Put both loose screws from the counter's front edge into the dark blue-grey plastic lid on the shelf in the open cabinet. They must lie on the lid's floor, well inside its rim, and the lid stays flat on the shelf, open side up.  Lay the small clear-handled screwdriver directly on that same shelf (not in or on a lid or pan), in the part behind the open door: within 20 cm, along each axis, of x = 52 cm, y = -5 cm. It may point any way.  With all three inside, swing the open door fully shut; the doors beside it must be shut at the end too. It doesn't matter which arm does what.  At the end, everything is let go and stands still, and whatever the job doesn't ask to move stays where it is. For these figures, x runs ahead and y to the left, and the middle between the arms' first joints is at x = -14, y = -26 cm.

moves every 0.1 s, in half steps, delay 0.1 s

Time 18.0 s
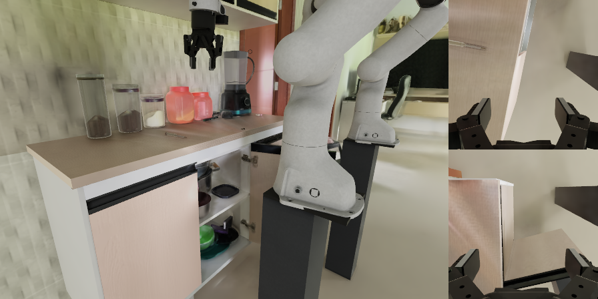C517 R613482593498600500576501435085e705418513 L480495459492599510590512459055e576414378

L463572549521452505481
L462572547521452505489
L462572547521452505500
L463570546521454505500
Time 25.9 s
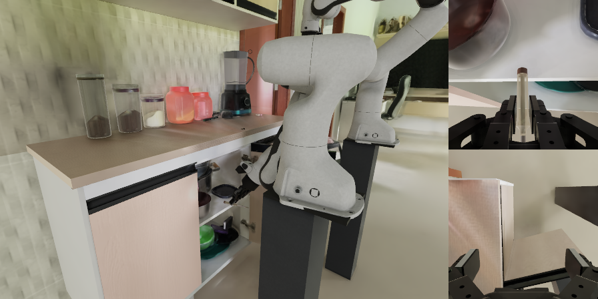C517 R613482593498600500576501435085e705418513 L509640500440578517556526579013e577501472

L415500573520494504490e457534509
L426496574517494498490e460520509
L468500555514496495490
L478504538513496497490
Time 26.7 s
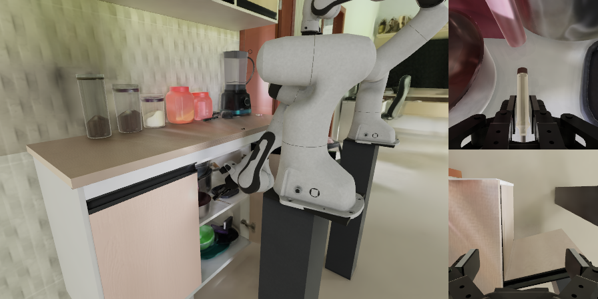C517 R613482593498600500576501435085e705418513 L492642515439575525551514585013e568511473

L502492506
L498494504
hold
hold
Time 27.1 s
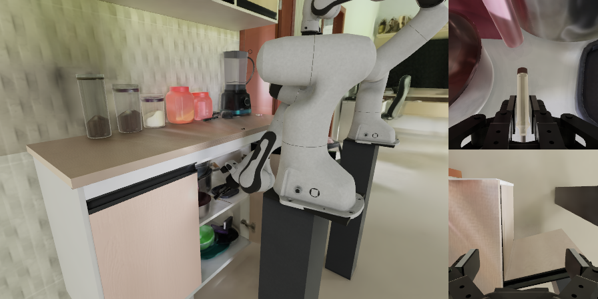C517 R613482593498600500576501435085e705418513 L492641515439575525551513585013e569511473

hold
hold
L485508522507496493490
L469516544514490485490
L462522547512490484490
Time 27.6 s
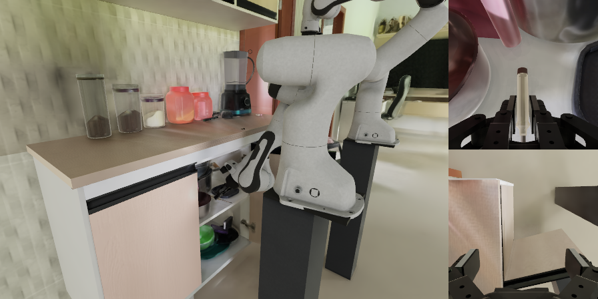C517 R613482593498600500576501435085e705418513 L490642519441576527548507587013e565511473

L471524534509492486490
L500520516505498493490
L508516503
L500508500501500501514e519514494
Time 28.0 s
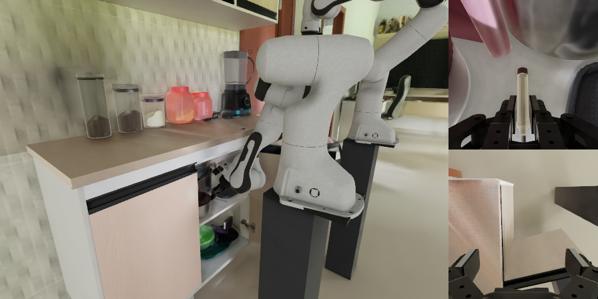C517 R613482593498600500576501435085e705418513 L486646524446579528546500589013e556512474

L497504503501500501513e519510497
L499502501500500500513
L500502497500498500505
L519482488499502511500
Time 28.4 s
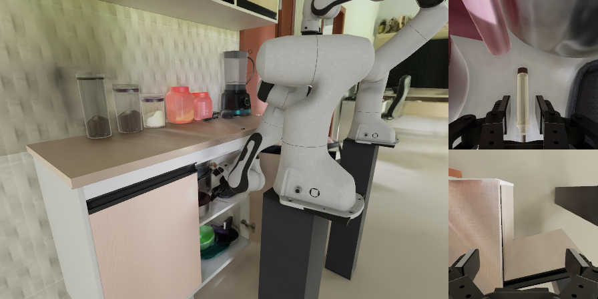C517 R613482593498600500576501435085e705418513 L486646524445579528546500589026e562513473

L540466478500508521500
L583466455493512522500
L606480438486514515500
L607470443479516500500
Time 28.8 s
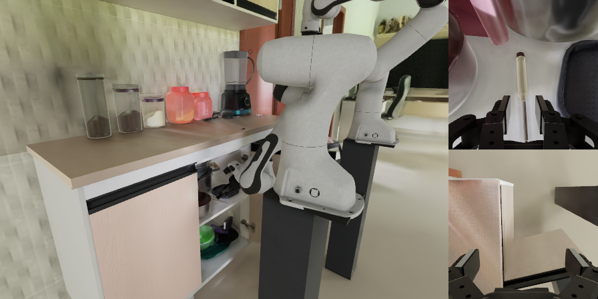C517 R613482593498600500576501435085e705418513 L501641516438572530553511584026e576509471

L608458450475516487500e548396503
L589426461477514480500e503350521
L576408468480516480500
L574398472484516479500
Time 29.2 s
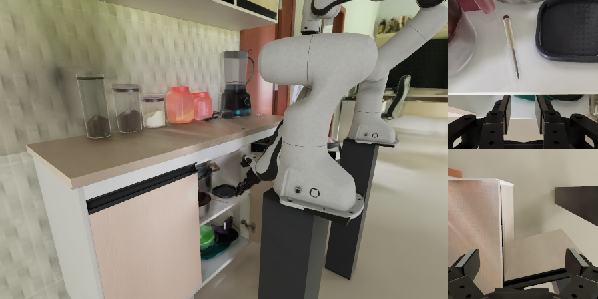C517 R613482593498600500576501435085e705418513 L522628508450583524565517574026e583487469

L566390478486516478500
L555384486487518477500
L552384489486518475500
L540380500487520474500e437344433
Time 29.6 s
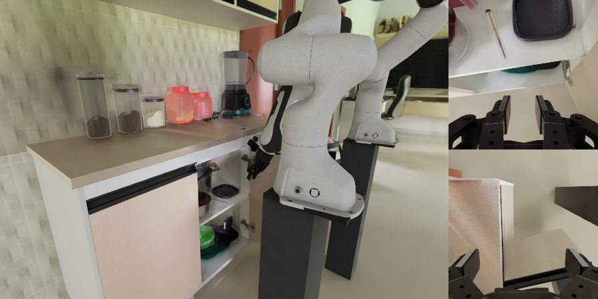C517 R613482593498600500576501435085e705418513 L535604505468592521576512564026e574453463

L535378506488520471500
L517374517489520472492
L506376522487520474492
L501380531487520477495
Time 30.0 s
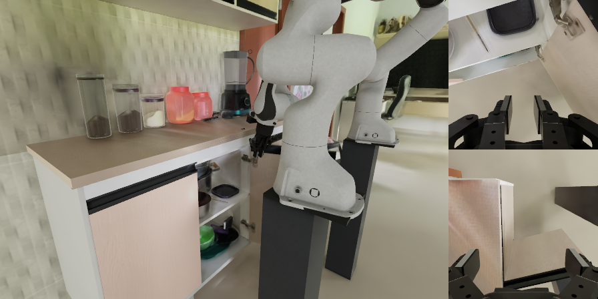C517 R613482593498600500576501435085e705418513 L540577509490598517586500550018e562426445

L497382535487520479500
L476392545487518488500
L462402550483516493500
L451436557484512500500
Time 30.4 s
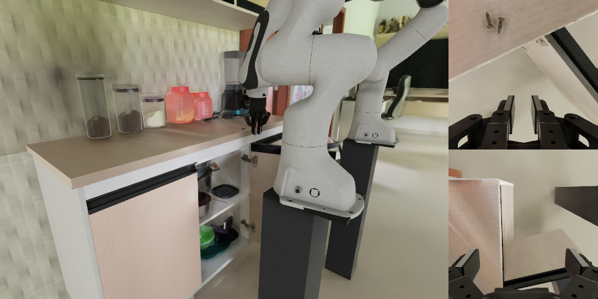C517 R613482593498600500576501435085e705418513 L536553518502600508592495538018e555416431

L450462558487510503500
L456494547490508506500
L462504539491506505500
L482502522
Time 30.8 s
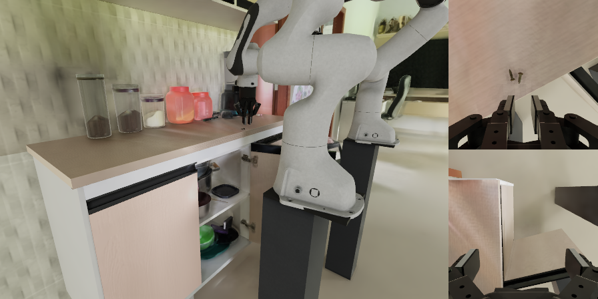C517 R613482593498600500576501435085e705418513 L527549528499600501595500532018e554418435

L493500507
hold
hold
hold
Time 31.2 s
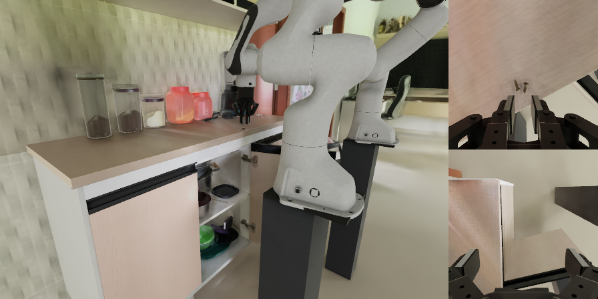C517 R613482593498600500576501435085e705418513 L526549528499600500595501532018e554419437

hold
L507512496
L513524491
L513532488
L510528491
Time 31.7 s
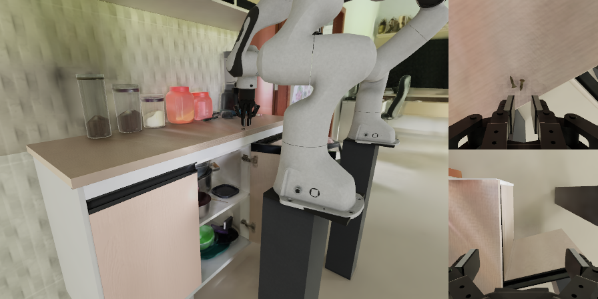C517 R613482593498600500576501435085e705418513 L528553527499600500595501532018e555419437

L504518499
L501512501
L497510505
L495506507
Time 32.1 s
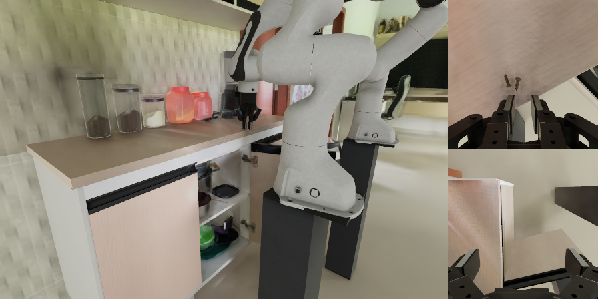C517 R613482593498600500576501435085e705418513 L529555526500600500595500532018e556420439

L494504514
L493504519
L492504524
L490504525
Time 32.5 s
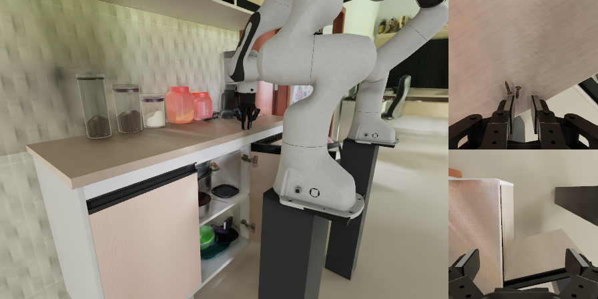C517 R613482593498600500576501435085e705418513 L527555529499600500595500532018e556422441

L492504524
L493504522
L496504514
L497504505
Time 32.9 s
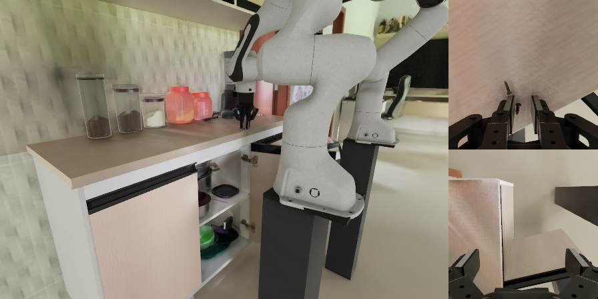C517 R613482593498600500576501435085e705418513 L526555533500600500595500532018e556423443

L500500500
L500500500
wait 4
L496500498
L492502497
L493504495500500500482
L496506498500500500482
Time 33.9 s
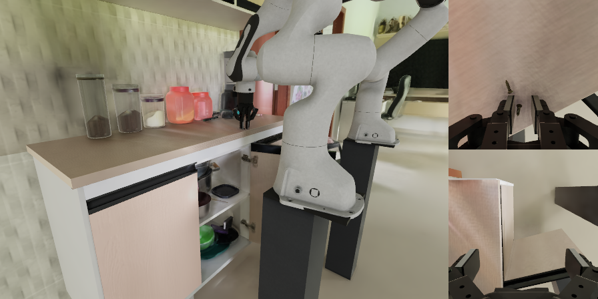C517 R613482593498600500576501435085e705418513 L526555533500600500595500532015e556423443

L499506499500500500485
L497506500500500500494
L497506500500500500495
L497506500500500500495
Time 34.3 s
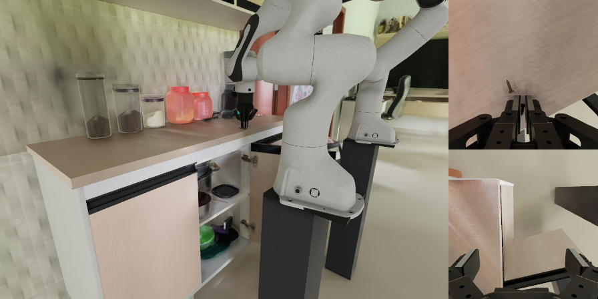C517 R613482593498600500576501435085e705418513 L526555533500600500595500532005e556423443

L499496499
L499486499
L499472499
L499460499
L501472499
L501490499
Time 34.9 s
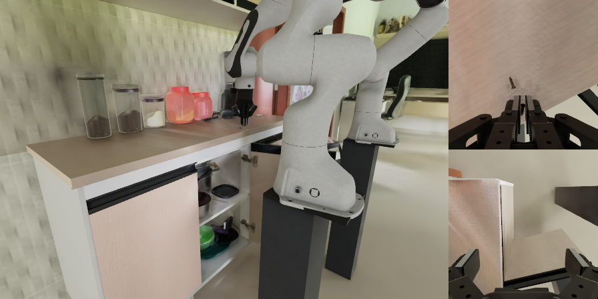C517 R613482593498600500576501435085e705418513 L525550533500600500595500532005e555422441

hold
hold
L499496501
hold
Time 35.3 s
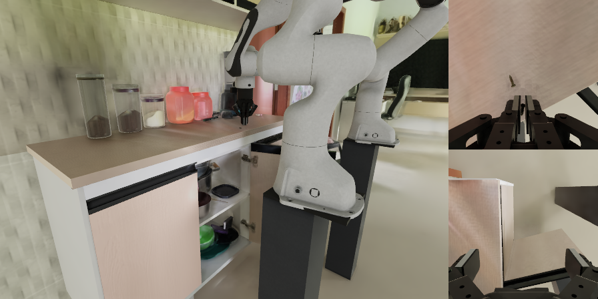C517 R613482593498600500576501435085e705418513 L525550533500600500595500532005e555421439

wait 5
L521494479503490503495
L541488458505482509495
L554500444509476513495
L547518445512470513495
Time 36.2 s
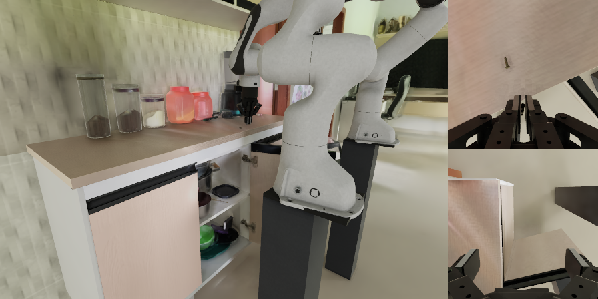C517 R613482593498600500576501435085e705418513 L533549526495600503590503544005e557418435

L537552448513468515495
L537568451513468515495
L527596455516466512495
L517614458519464512495
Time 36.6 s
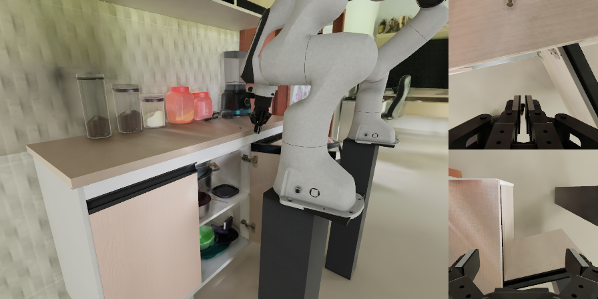C517 R613482593498600500576501435085e705418513 L541562515484598509575506565005e564420435

L504626462521464508495
L506626468521466505495
L494624478520468501495
L485626484520468501495
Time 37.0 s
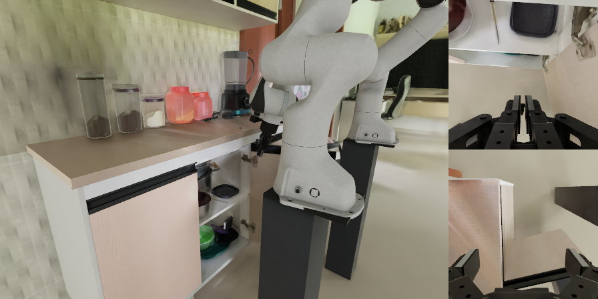C517 R613482593498600500576501435085e705418513 L541589506475595518555499583005e575437452

L480628499521468500495
L478630506523468501495
L470626521523466501495
L465622533524466503495
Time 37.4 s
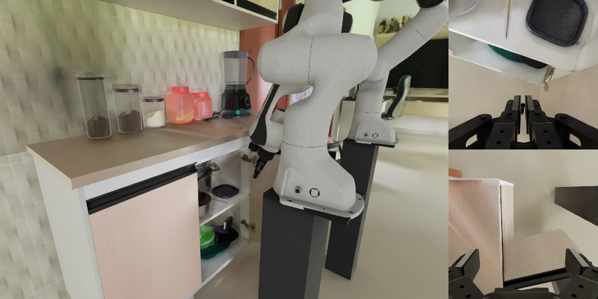C517 R613482593498600500576501435085e705418513 L535615506469592525533485593005e577465468

L450608552527466506495
L438600560528468510495
L419566572530476519495
L406538581533482525495
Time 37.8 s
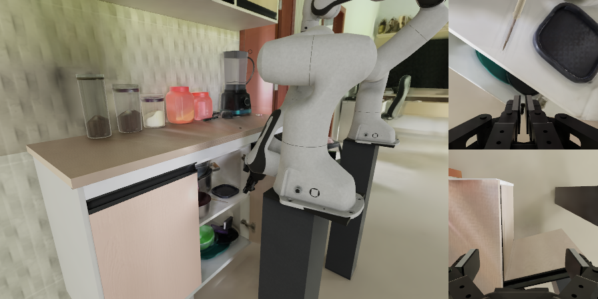C517 R613482593498600500576501435085e705418513 L522635518456583535513468594005e579494472

L407510582528492526495
L413502580521502524495e507600472
L440508574509514513495
L468522569498522504495
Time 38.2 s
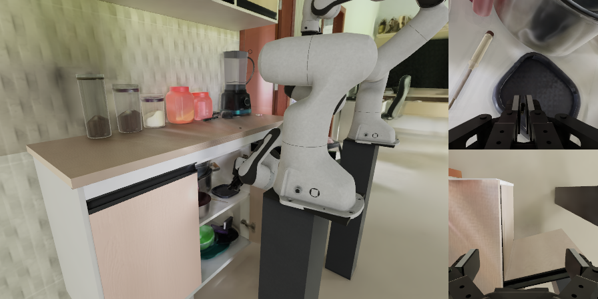C517 R613482593498600500576501435085e705418513 L505635535444568548521456587005e579513469

L492528548496520496495
L495522534496516496495
L504516507497508497495
L504508499
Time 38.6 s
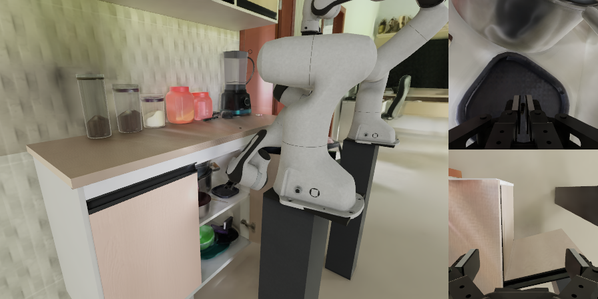C517 R613482593498600500576501435085e705418513 L505640543452571551530458586005e572516470

L500502497
L499504496
L498504494
L498504494
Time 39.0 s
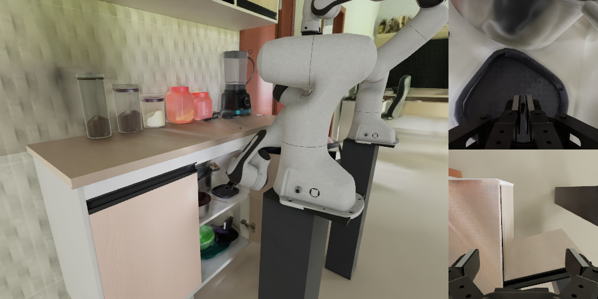C517 R613482593498600500576501435085e705418513 L505640542452571551530458586005e571516470

hold
hold
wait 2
L502508506499506499495
L505516514496512496495
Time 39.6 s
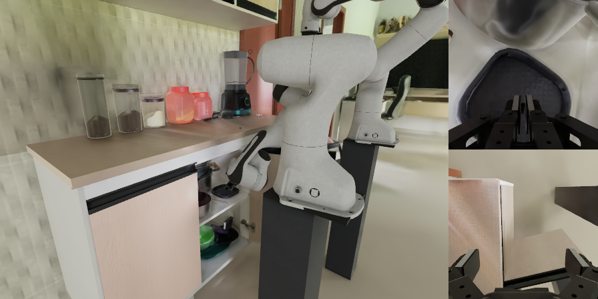C517 R613482593498600500576501435085e705418513 L505640542452571552531458585005e570517470

L505518514495512494495
L499514511496508496495
L504508504499504499514
L507506502499502499513
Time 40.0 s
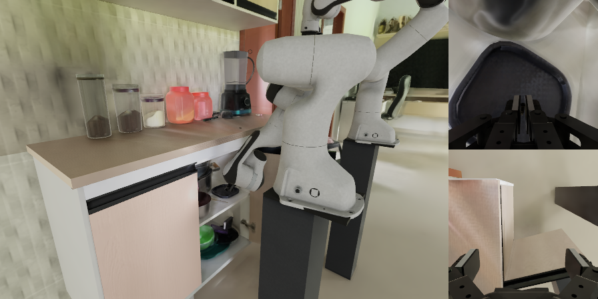C517 R613482593498600500576501435085e705418513 L506643545458574553535459584006e566517471

L501502499500500500511
hold
L492488491503492503500
L486478481505484506500
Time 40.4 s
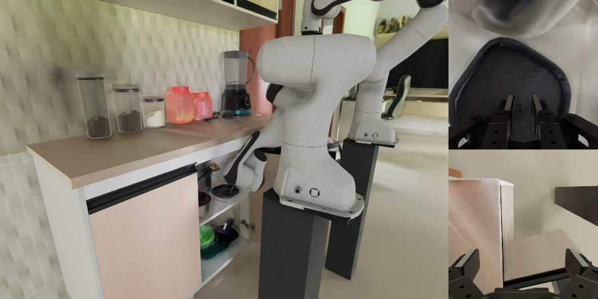C517 R613482593498600500576501435085e705418513 L505643544457573553533458585017e568517471

L488464457508472509500
L497460439508464509500
L535472416499470499500
L571488405491478484500
